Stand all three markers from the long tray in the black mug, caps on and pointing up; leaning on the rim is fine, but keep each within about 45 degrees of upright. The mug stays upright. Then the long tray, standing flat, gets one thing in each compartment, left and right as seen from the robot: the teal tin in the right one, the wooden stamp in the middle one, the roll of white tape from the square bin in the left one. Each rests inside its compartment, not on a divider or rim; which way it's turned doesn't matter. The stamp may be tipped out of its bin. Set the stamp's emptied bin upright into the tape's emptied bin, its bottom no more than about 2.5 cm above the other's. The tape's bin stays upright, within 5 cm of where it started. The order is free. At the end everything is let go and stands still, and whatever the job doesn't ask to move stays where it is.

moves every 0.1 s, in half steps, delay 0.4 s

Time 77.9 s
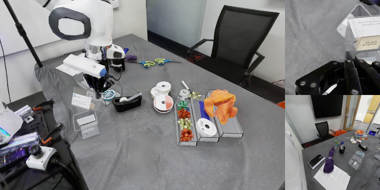C542 R451609373478597487412486546003e369477362

R484516590472516511498
R485526594474518513498
R498528576480514511498
R500532580480514511498
R498534582478514513498
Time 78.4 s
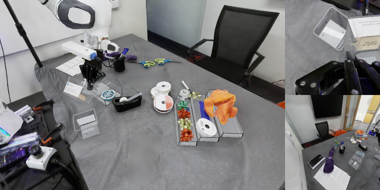C542 R439608386470591470418492557003e371477366

R493534594476516515498
R498532584480514511498
R498536588480514513498
R494536590478514515498
R491536594476516515498
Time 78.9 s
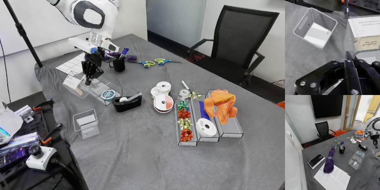C542 R433611398460583461424494565003e381483371

R494534584480514513498
R496538578478514517498
R496536566475514519498
R500536560475514521498
R505534552482512518498
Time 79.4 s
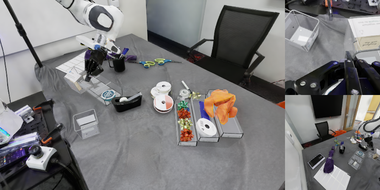C542 R428615411451574454429497571003e393492377

R505534548479512519498
R505532542477512519498
R505528540479512519498
R505532538477510519498
R505532536475508521498
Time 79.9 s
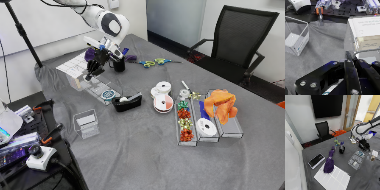C542 R425619417442562447432500574003e402503384

R507532534473508523498
R507534534473506523498
R509534532473506523498
R509534532473506521498
R509530532480506515498
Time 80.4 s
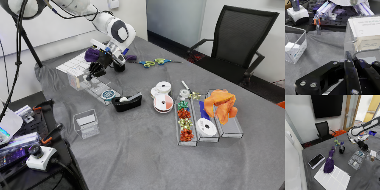C542 R424621419434546441434502575003e409517391

R509528530488506508498
R507524528494506502498
R505518524496506500498
R503514522496506498498
R501514522496504498498
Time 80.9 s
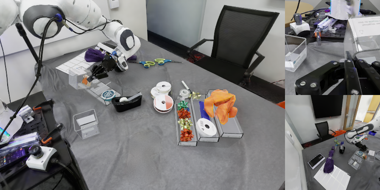C542 R425623420428528436434503575003e412533398

R502516518
R504514514
R506508510
R506502504
R506496500
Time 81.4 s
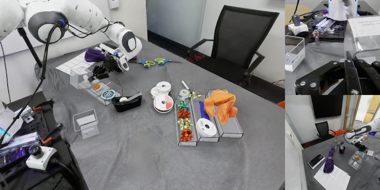C542 R425623422427526437435504576003e413538400

R502496498
R500496498
R498498496
R498498496
R498498496
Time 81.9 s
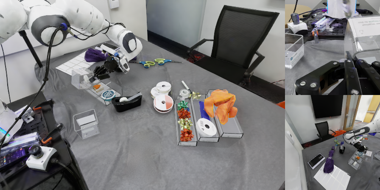C542 R426626424427526437436506576003e412542402

R498498496
R498498496
R496498498
R496498498
R496498498
R498496500
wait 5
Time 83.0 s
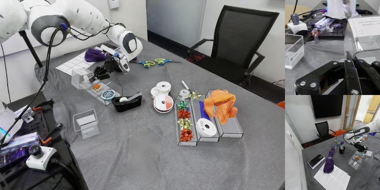C542 R426626424427525437436505577003e412541402

hold
R500504500
R500504500
R500504500
R500504500
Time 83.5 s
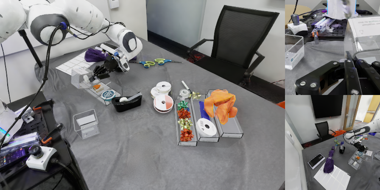C542 R426625424427526437436505576003e412540402

R502504502
R500494494510496492498
R498484486518492484498
R497466472529484477498
R497448458535478471498
R500440442539470469498
R500440430541466471498
R498444420541462473498
R498452418541462473498
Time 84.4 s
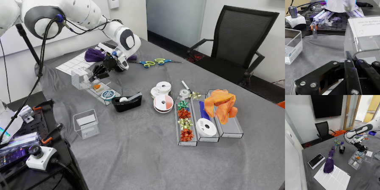C542 R425625424428534439436503577003e412534400

R500456416541460475498
R504458418541460475498
R506458420543460477498
R510456422543460477498
R512458424543460477498
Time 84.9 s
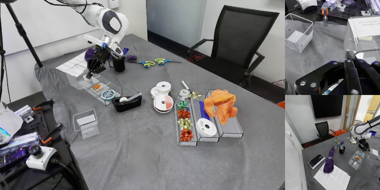C542 R426616417447563443425496566003e400502386

R512458428545460479498
R508460432546462483498
R508462436548462485498
R512464438548464487498
R516466438548464487498
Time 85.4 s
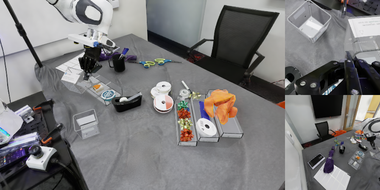C542 R429611406467583455413492548003e379482374

R520470441548464489498
R521474445548464491498
R523476447548464491498
R525480449550462493498
R527484451550462495498
